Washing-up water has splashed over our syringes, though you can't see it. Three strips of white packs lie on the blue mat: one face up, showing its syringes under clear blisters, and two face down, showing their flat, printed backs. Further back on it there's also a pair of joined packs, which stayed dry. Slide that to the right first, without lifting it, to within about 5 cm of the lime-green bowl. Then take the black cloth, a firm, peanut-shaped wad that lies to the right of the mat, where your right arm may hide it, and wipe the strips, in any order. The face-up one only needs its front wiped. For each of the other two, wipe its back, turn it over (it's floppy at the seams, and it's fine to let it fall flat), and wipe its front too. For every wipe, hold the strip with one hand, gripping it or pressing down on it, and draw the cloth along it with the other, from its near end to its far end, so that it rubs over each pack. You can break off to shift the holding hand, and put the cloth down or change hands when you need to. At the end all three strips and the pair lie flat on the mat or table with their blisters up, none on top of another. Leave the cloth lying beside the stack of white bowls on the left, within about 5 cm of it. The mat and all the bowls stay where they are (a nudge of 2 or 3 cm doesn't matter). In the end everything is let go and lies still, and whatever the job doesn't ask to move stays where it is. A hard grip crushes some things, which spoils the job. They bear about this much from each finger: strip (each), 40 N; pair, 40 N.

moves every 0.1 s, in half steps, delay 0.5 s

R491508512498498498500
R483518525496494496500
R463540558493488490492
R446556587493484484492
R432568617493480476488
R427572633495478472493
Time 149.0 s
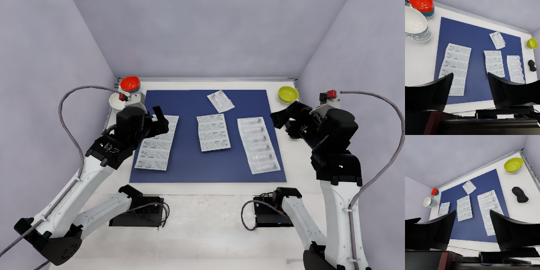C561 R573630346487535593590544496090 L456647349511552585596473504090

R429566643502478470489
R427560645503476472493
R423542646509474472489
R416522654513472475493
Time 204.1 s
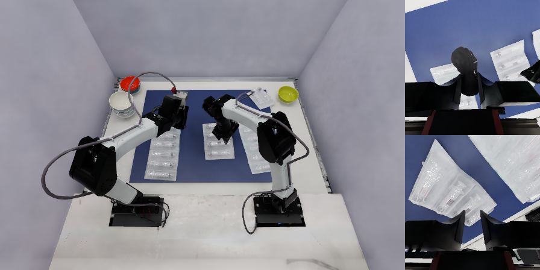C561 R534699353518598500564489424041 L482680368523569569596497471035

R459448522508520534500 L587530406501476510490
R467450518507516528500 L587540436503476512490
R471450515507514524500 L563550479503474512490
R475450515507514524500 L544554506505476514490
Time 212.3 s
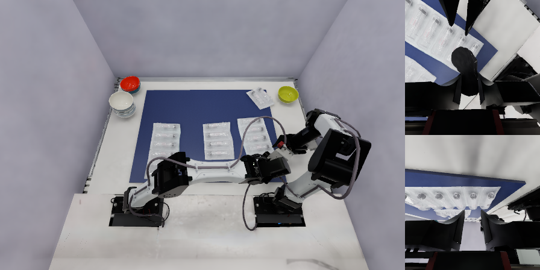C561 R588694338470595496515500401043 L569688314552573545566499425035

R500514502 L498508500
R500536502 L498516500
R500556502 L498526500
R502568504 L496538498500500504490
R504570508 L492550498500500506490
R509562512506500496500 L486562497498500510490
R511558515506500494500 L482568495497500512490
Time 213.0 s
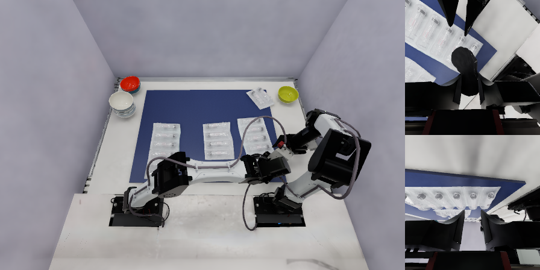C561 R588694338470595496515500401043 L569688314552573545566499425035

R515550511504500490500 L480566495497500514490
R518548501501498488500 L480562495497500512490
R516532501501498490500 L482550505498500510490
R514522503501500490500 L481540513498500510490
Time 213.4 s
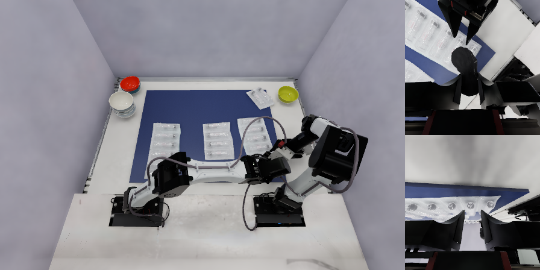C561 R587704336468595493515498401043 L571690314554572545566498425035

R514522501500498492500 L480532545498500508490
R514522501500500492500 L478530573498500510490
R514522501500500492500 L477528593499500510490
R514522501500498492500 L479524601499502510490
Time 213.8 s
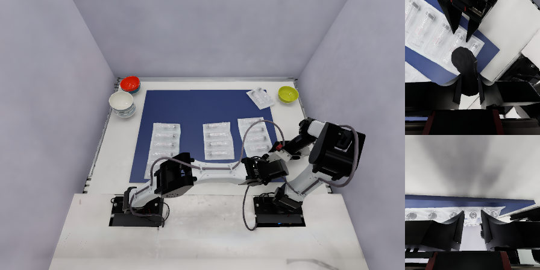C561 R587708337469595494515499401043 L570695314552573544566499425035

R512522501500498492500 L479522597499504510490
R512522501500498492500 L480524589499506512490
R512522501500500492500 L480524585499506512490
R512522501500500492500 L480522585499506512490
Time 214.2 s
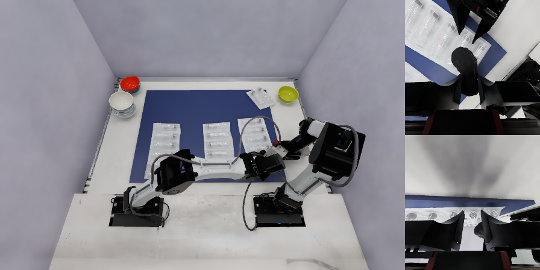C561 R587708337469595494515499401043 L568697323550575544568498427035

R512522501500500492500 L478524585497506512490
R512522499500498492500 L476524585497506514490
R512522499500498492500 L476522585499508510490
R512522499500500492500 L476524583504508508490
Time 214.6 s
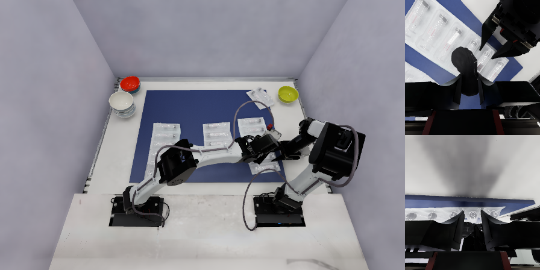C561 R587708337469595494515499401043 L567697341549574546570497429035

R512522499498500492500 L476524581506508504490
R512522499498500492500 L482522583508506500490
R512522499498500492500 L488518589512506495490
R512522499500500492500 L489516594516506491490
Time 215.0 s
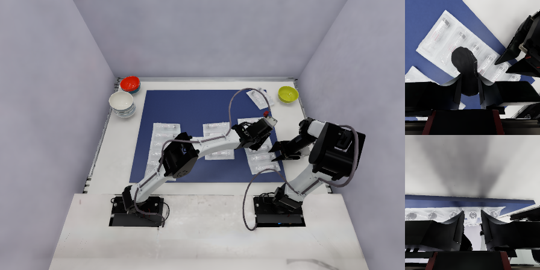C561 R587708337469595494515499401043 L566697357549573547571497430035

R512522499500500492500 L491516598519506489490
R512522499500500492500 L493512600521504487490
R512522499498500492500 L495516600521504487490
R512522499498500492500 L493518600521504489490
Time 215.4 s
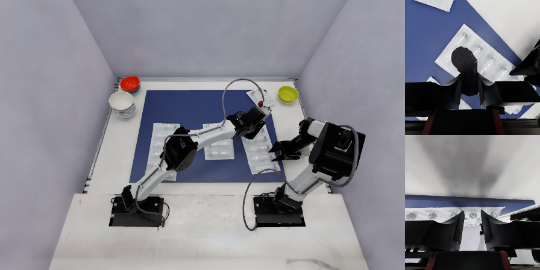C561 R587708337469595494515499401043 L563697369551571549571497430035

R512522499498500492500 L494518584518504491490
R512522499500500492500 L494516572516504495490
R510514502500500494500 L492496544512504499490
R506506506502500496500 L495474522510504501490
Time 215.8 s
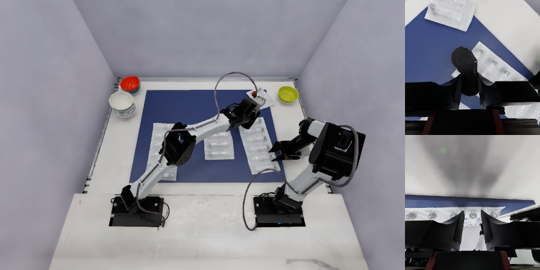C561 R587708337469595494515499401043 L561696387557561556572497431035

R503476510 L488448491508504500490
R503446516504500498500 L483420475508506498490
R505410518 L478412465506506498490
R507374518506502500500 L480392467510506495490
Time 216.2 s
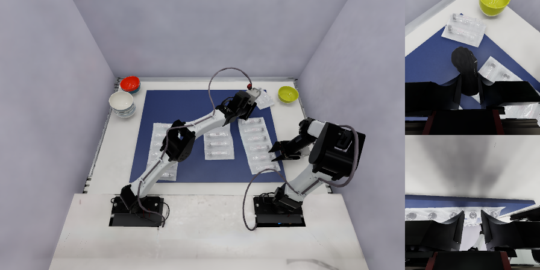C561 R587708337469595494515499401043 L561695398561552560572496431035

R515356515508502500500 L493396480512506491490
R520354501 L501420486512504493490
R523370489500500504507 L506448490510504495490
R525384481496500504507 L505470488506504498490
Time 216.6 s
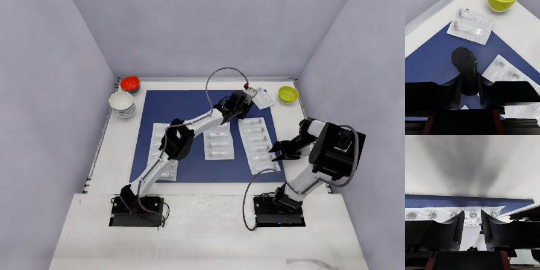C561 R588707337470595494515498401043 L557697399558555560573498431035

R513416481496498504505 L503474488506504500490
R503444482 L505470488506504498490
R495466486 L504470490506504498490
R494474492 L506464492506504496490
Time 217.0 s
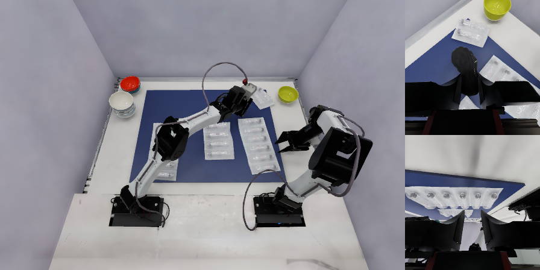C561 R592688341471596498514502401045 L555686398560551562573498431035

R498476498 L508466496506504496490
R500476502506500500500 L506478498
R500478504506500500500 L502496498
R502482504506500500500 L500510500
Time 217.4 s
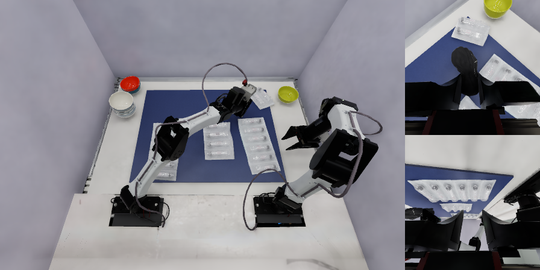C561 R594680339470595495515499401050 L554687397559552561572499431035

R500488504 L500514498
R498494502 L500514498
L500514498
L498514500
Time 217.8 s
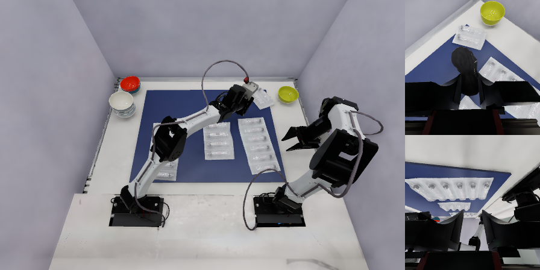C561 R594679339470595494515499401050 L555681396562548562571500430035

L498512500
L498512500
L498512500
L498512500
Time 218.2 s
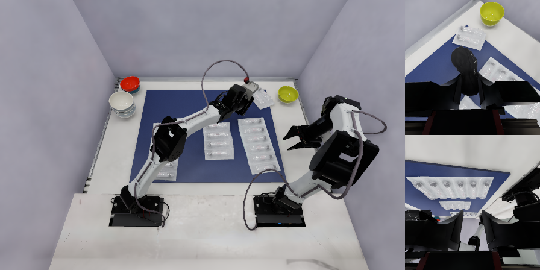C561 R594677339470595495515500401050 L555681396562548562571500429035

L480512497496492502490
L462512494494486502490
L413512484492472502490
L375486482494456496490
L339450484499440490490
L324422497505430482490
L312424505507422482490
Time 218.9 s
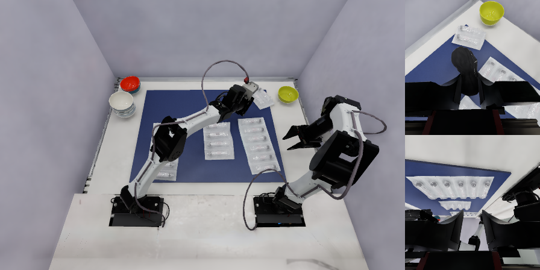C561 R594677339470595495515500401050 L554685395561551560571499429035

L304444500505420484490
L302470492501418488490
L299486484496420492490
L297490480494420494490
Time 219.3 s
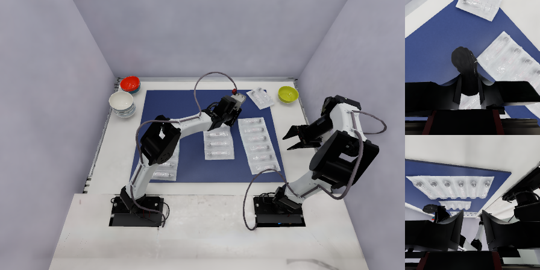C561 R594677339470595496515500401050 L533691385546561564582498443035

L291492474492420496490
L285496465490420499490
L284504459488420501490
L284510453486422503490
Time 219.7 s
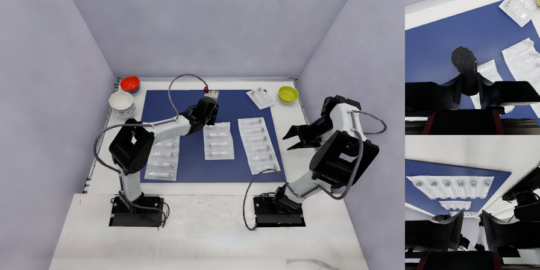C561 R594677339470595496515500401050 L504685382524560576596494474035

L284516447484422503490
L285518443482424505490
L287518439480426505490
L289518435480426505490
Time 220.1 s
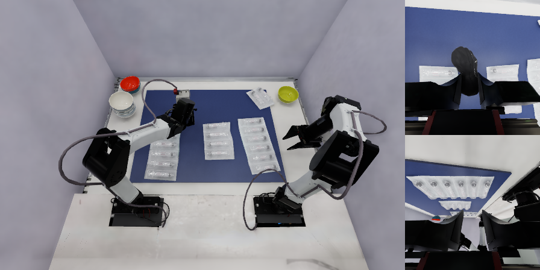C561 R594677339470595496515500401050 L475682379499562578599490509035

L291520431478428505490
L301526436478430505490
L313530445476432505490
L363538473480450505490
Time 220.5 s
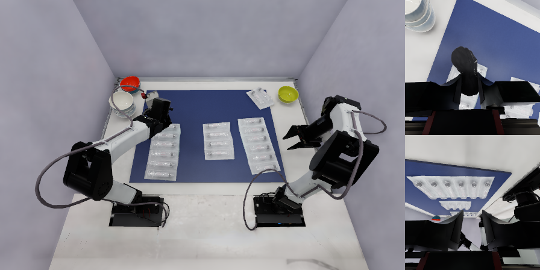C561 R594677339470595496515500401050 L444682374474567569589490544035

L408546505484470505490
L446552539490486505490
L465552562498492506490
L470548571502494506490
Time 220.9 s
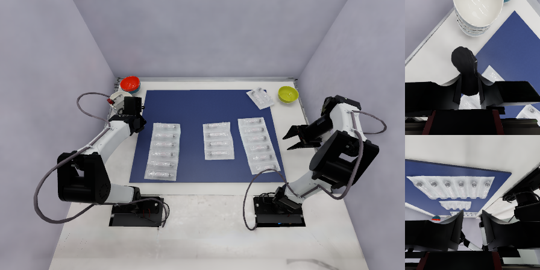C561 R594677339470595496515500401050 L416682368454571554571492570035

L471546567504494506490
L476542547504496506490
L476538531504496506490
L479538517504496506490
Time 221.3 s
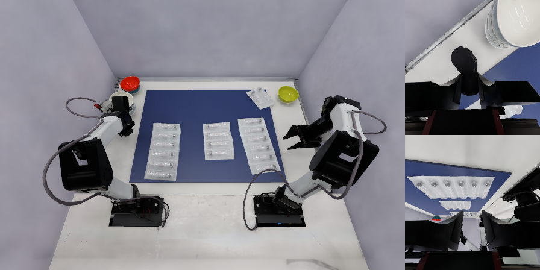C561 R594677339470595496515500401050 L403692369448576539559499580035

L482544509502494506490
L484542499498494504490
L487538489494494504490
L487526487494496504490
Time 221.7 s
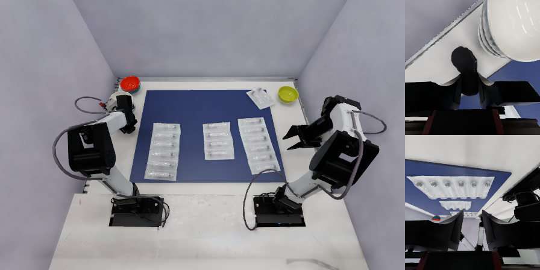C561 R594677339470595496515500401050 L401699377447575540559499581035

L487520487494496504490
L487520485494496504526
L487522481492494504526
L487520483492496504521
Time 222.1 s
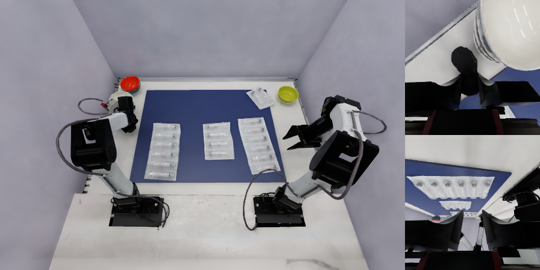C561 R594677339470595496515500401050 L401702380447573542559496581035

L491516486492496504500
L493508490496496504500
L494502494
L496500496
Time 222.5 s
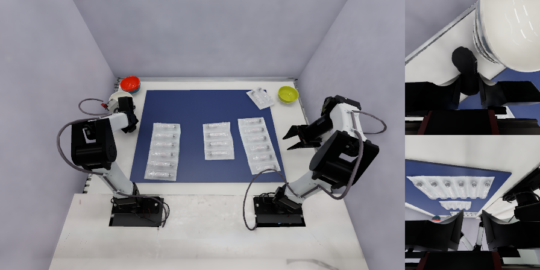C561 R594677339470595496515500401050 L400703380447573543559496581059

L500488496
L502478496
L508448494
L512420493
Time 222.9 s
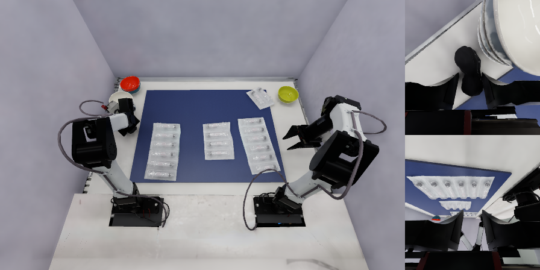C561 R594677339470595496515500401050 L399705378445574540558499582060

L529386479502500500506
L541360472508500500506
L558362455508500498511
L567376439504500498507
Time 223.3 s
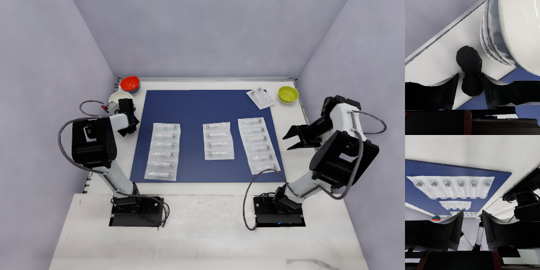C561 R594677339470595496515500401050 L399705378445574538557500582060

L555410443500498498508
L540434452
L522458467498494498500
L511470481
